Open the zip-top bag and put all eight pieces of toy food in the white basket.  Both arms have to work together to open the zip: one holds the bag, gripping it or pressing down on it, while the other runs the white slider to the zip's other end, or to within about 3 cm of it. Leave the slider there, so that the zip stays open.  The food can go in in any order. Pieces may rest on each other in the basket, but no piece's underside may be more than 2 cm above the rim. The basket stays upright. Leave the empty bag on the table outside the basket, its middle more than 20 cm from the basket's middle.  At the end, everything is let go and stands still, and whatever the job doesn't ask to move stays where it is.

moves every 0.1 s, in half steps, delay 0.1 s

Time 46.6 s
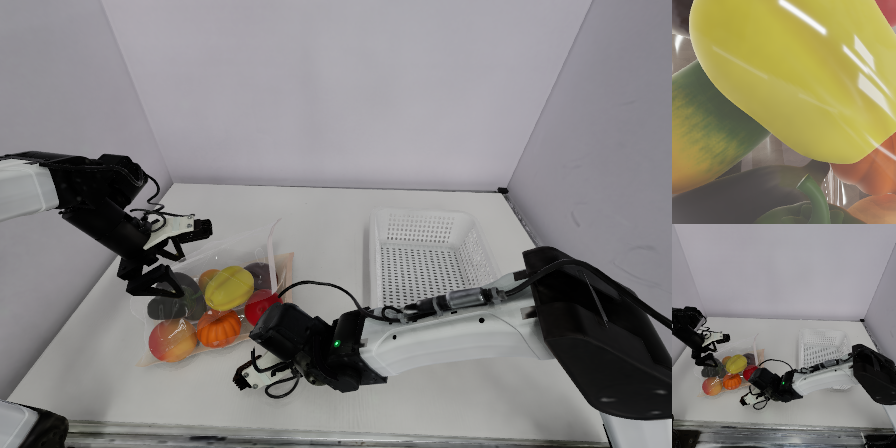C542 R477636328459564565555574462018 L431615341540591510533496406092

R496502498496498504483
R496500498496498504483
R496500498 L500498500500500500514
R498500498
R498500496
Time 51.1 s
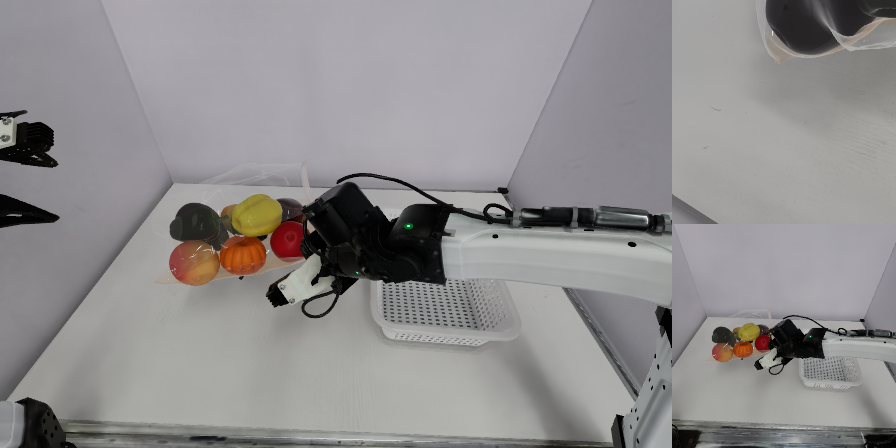C542 R492602343456564563554575461017 L397569343541573555534543417094

R498520500
R496520498
R496520498
R496522498
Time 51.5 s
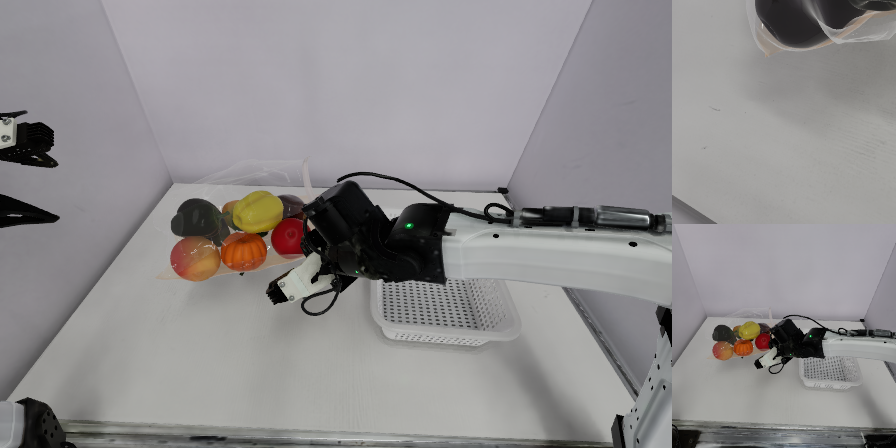C542 R492601344456563564553576462017 L397569343541573555534543416094

R498522498
R498522498
R500522496
R500516496
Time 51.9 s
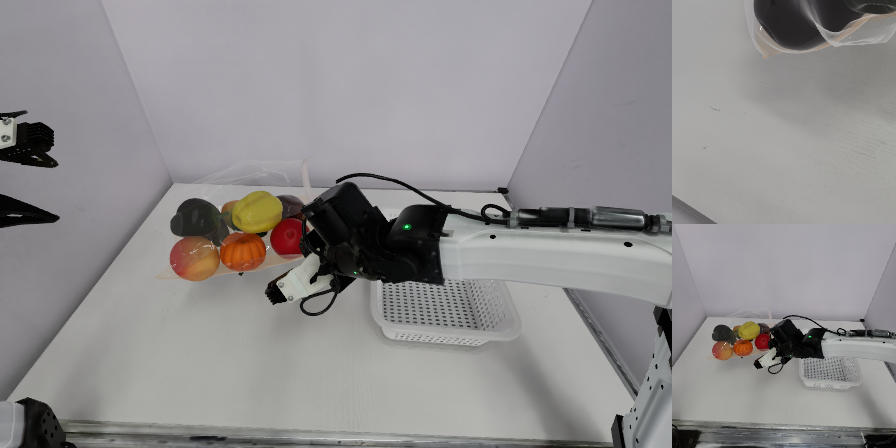C542 R491602344457563564553576462017 L397569343541573555534543416094

R502510496
R502506496
R502506496
R502506496
R502504498
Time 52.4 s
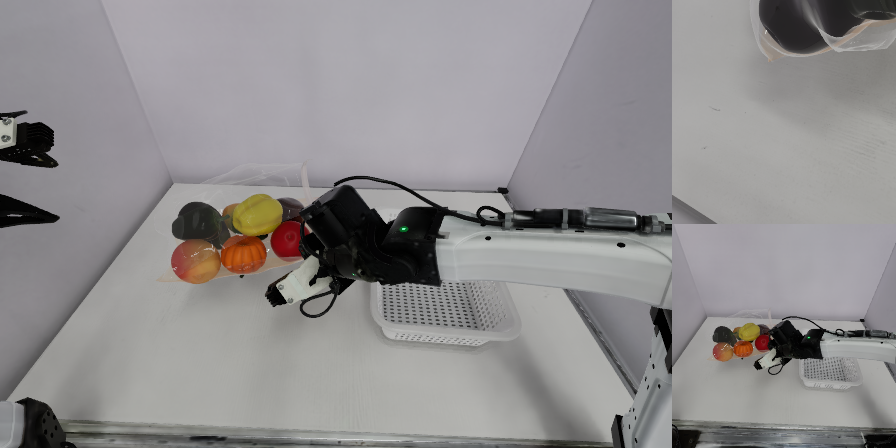C542 R491603344457564564554575462017 L397569343541573555534543416094

hold
hold
hold
R527490489496506504490
R554480480495512511490
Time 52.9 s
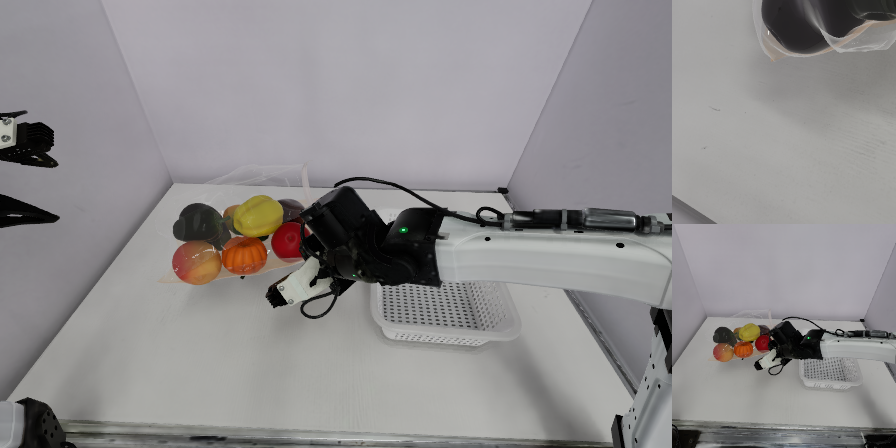C542 R491604344457564564554575461017 L397569343541573555534543416094

R579468471496518515490
R566444477500516518490
R567420483503520526490
R571422484503522526490
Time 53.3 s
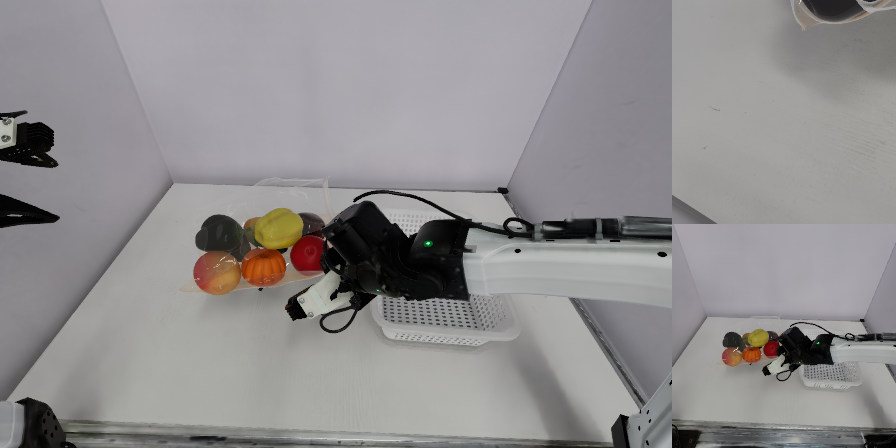C542 R500606340460567563551573455017 L397569343541573555534543416094

R590440478501526524490
R571456486502522516490
R575468488502524516490
R581480487502526516490
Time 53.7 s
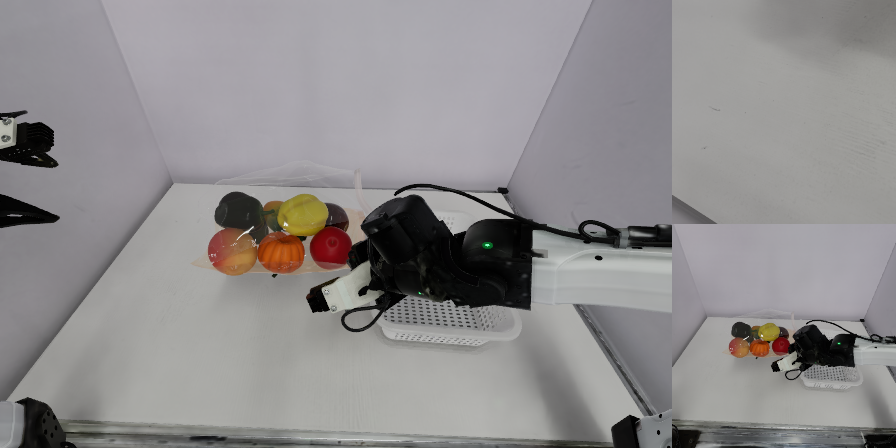C542 R510599336458563565539577450017 L397569343541573555534543416094

R595494482500528516490
R597498482500530518490
R591498486502530522490
R591508488503530524490
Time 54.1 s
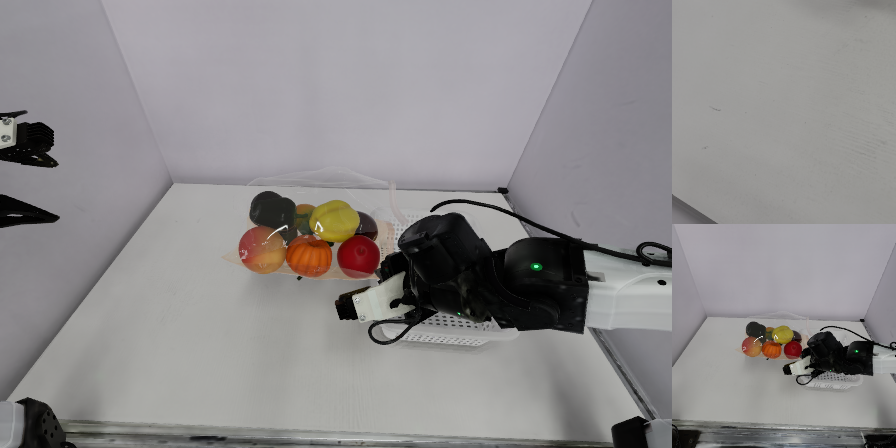C542 R522602331461563567530577444017 L397569343541573555534543417094

R566504497504524518490
R562504497504526520490
R560504498504526522490
R577516490504528522490
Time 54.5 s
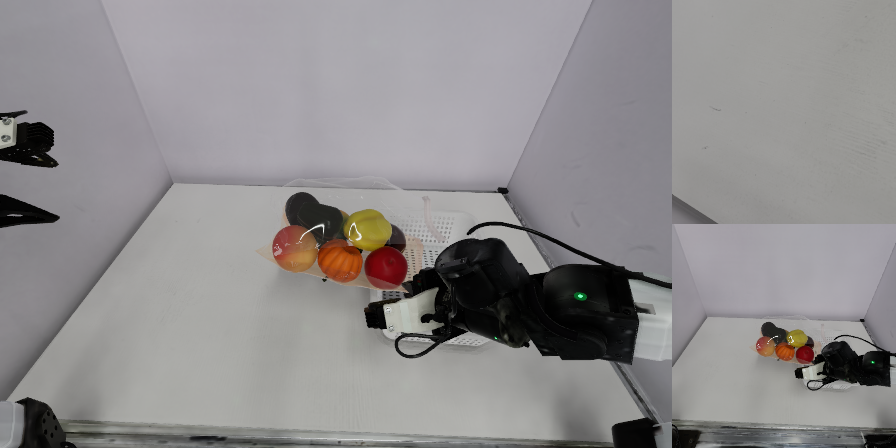C542 R533607328464562569519578440017 L397569343541573555534543417094

R566510493504524516490
R555516502505520524490
R541522512506516534490
R532530513506514542490
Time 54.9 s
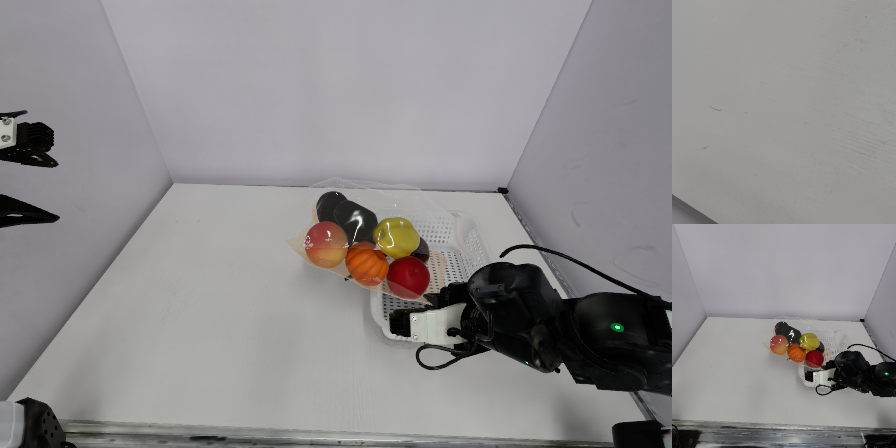C542 R542611325464559572505578438017 L397569343541573555534543417095

R511522511507510546490
R483506510509506545490
R469498509509504543490
R467490510510504539490
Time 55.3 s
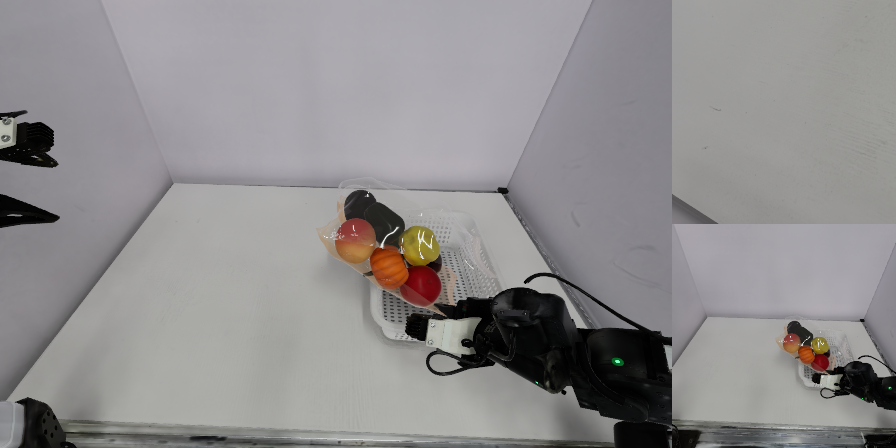C542 R547618326460552575488578439017 L397569343541573555534543417095

R465484510510504537490
R469478509512504533490
R470476505511502531490
R472476499511502529490
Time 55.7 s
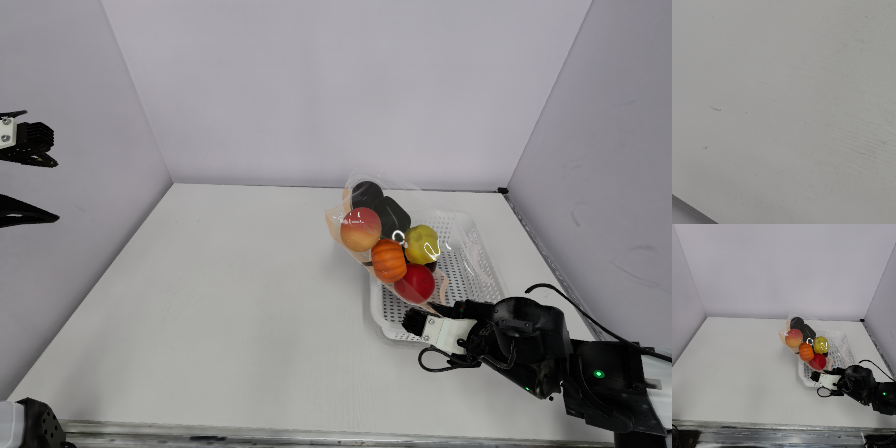C542 R544619327455544578474577442017 L397569343541573555534543417095

R474474497511504529490
R473472495513506531490
R475472497513508529490
R478476498511510531490
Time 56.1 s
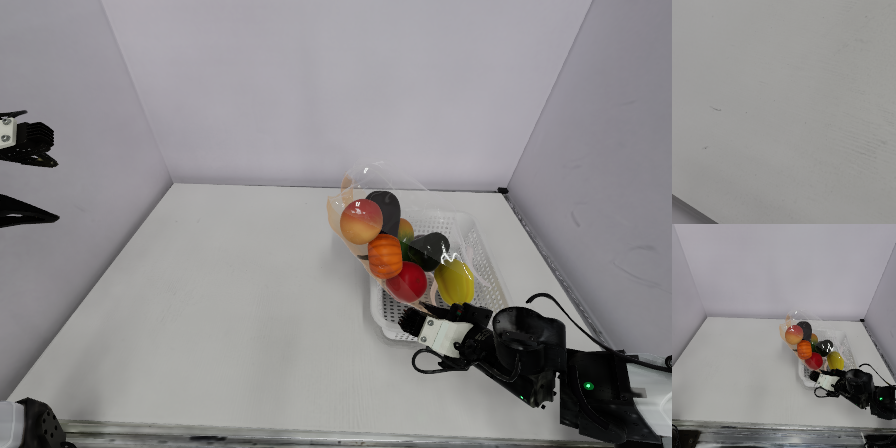C542 R539617326449535579464575444017 L397569343541573555534543417095

R480478498512512533490
R479478496508514537490
R479476494504514540490
R481470496503516542490
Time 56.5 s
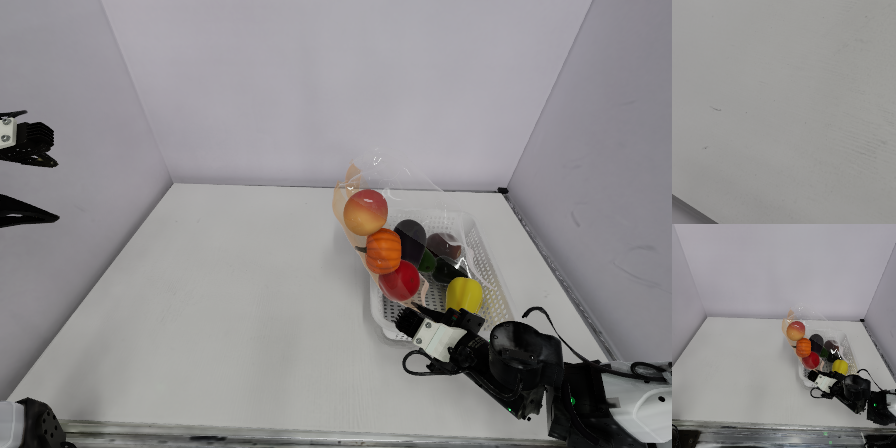C542 R535615325447524582451570448017 L397569343541573555534543417095

R485466496501516544490
R489476495499516542490
R493482495497516543490
R500484500495518543490
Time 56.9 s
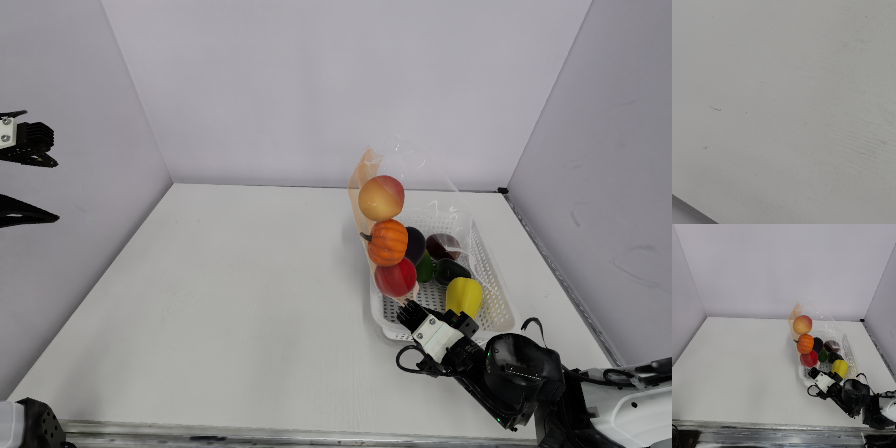C542 R531611324448513584434557451017 L397569343541573555534543417095

R505486506493518543490
R509484509492518539490
R511486511490518537490
R511494509491516531490
